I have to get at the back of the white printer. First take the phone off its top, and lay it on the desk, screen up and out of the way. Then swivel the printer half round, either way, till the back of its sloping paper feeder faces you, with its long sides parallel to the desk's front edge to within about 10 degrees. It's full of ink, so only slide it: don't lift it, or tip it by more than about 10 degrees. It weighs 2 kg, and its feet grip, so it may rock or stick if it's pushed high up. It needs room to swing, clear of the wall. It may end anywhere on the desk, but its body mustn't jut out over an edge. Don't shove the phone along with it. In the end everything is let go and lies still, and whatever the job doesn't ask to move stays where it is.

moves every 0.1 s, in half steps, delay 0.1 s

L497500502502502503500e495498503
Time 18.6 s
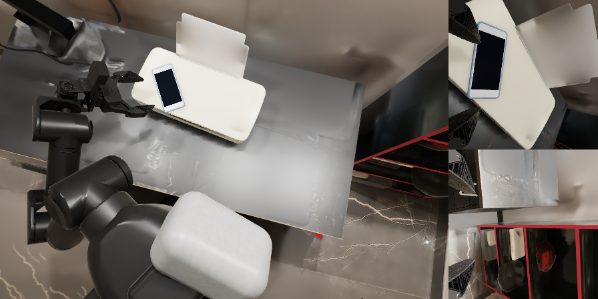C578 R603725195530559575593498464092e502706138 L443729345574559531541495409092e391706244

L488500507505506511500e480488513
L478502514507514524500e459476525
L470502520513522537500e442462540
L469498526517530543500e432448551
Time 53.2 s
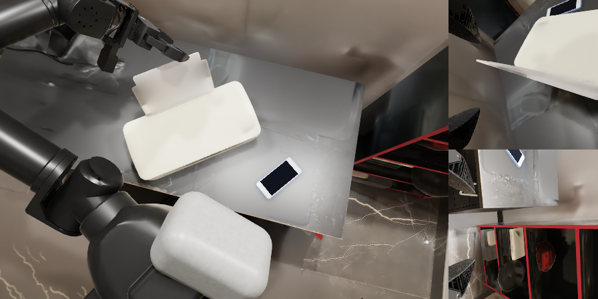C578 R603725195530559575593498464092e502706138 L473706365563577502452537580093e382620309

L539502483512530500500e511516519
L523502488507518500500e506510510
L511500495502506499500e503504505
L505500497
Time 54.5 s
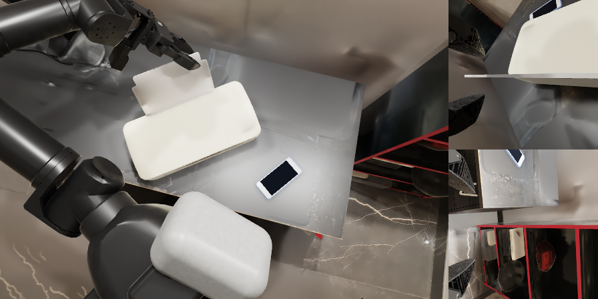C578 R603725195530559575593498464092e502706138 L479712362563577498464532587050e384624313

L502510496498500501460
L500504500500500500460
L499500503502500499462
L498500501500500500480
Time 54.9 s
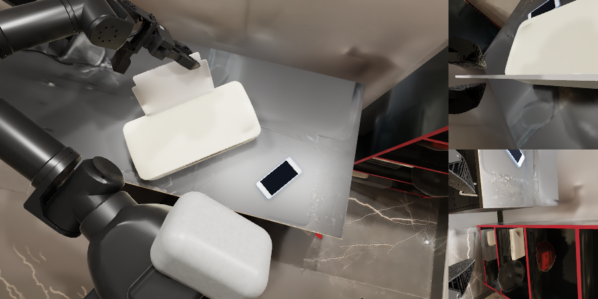C578 R603725195530559575593498464092e502706138 L479713361563577498464532587006e384625313

L500498500500502500494
hold
hold
hold
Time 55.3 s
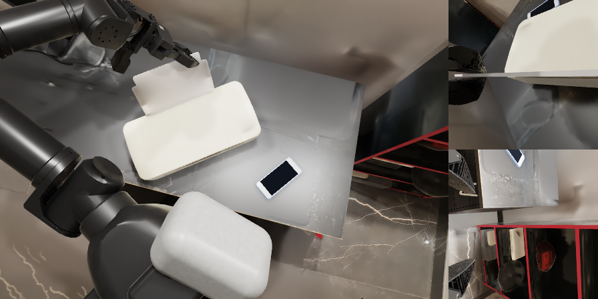C578 R603725195530559575593498464092e502706138 L479713361563577497464532588003e384625313

L501494495503500501497
L505490490504500502497
L500492496504498502497
L495496503
L488498512500496500498
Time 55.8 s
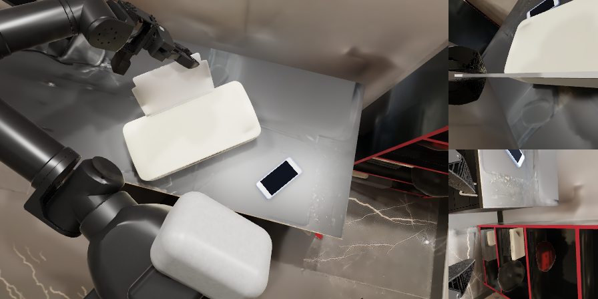C578 R603725195530559575593498464092e502706138 L479712360562578499463530588003e384623312

L484498517500492500498
L481498523501490502498
L480496529501492502498
L479496534501490502498
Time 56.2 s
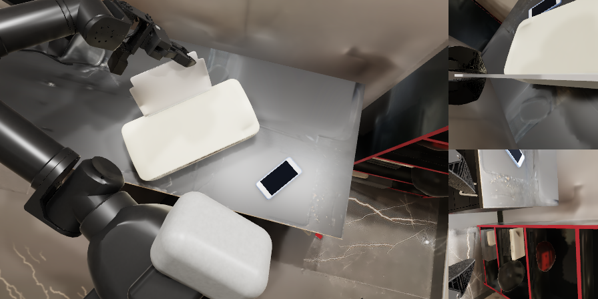C578 R603725195530559575593498464092e502706138 L476712362562579500459532585003e383622311

L479496539504488502498
L480494540504490502498
L479490546505490501497
L478492549505488501497
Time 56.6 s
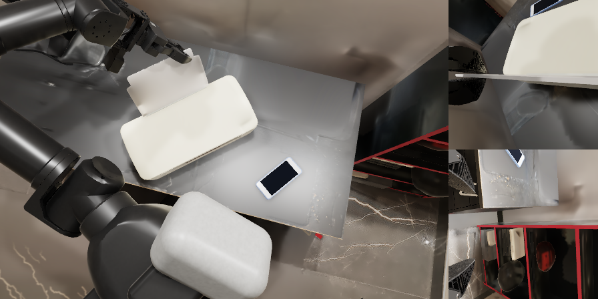C578 R603725195530559575593498464092e502706138 L473713366560580502454533583003e384622311

L476492550505488501497
L483492541505490501498
L483492541505490501497
L478492544505490501498
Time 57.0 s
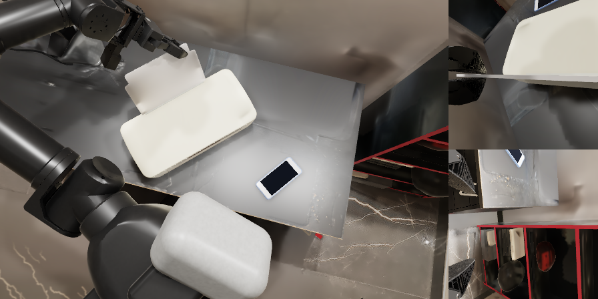C578 R603725195530559575593498464092e502706138 L470713369560580504450533580003e384622311

L474492549507488503497
L473492547507488503498
L471492548507488503497
L469492549507488503497
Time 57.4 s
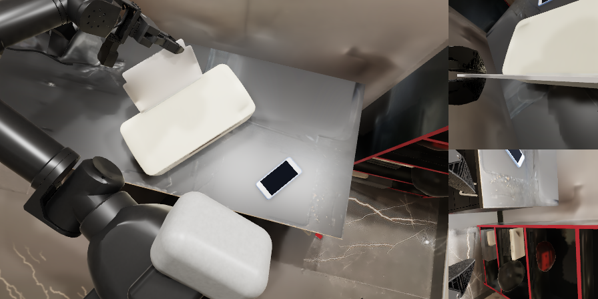C578 R603725195530559575593498464092e502706138 L466713373559580507445533577003e384622312

L469492549507488503498
L469494549507488503498
L477494540507490503498
L477492540507490503497
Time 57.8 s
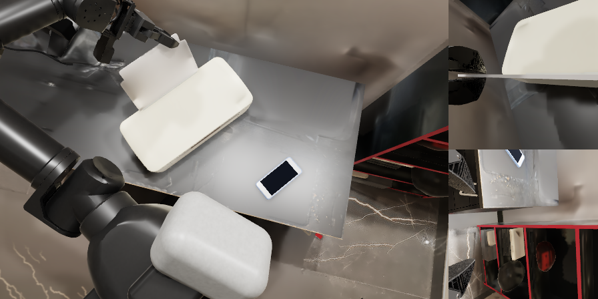C578 R603725195530559575593498464092e502706138 L463713377558581510441533574003e384622312

L472492543507490503497
L465492547507488503497
L464494545507488503497
L464494545505488504497
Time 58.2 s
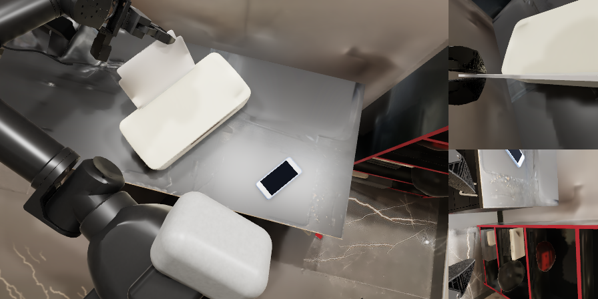C578 R603725195530559575593498464092e502706138 L459713381557581512437533571003e384622312

L464492545505488504497
L464492545507488503497
L466492544507488503497
L474492537507490503497e496510500
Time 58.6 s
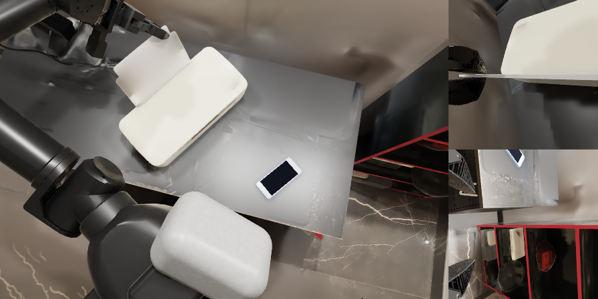C578 R603725195530559575593498464092e502706138 L455713385556582515433533567003e384622312

L471492537505490504497e495508499
L466492537505490504497
L460492538507488503497
L459492537505488504497
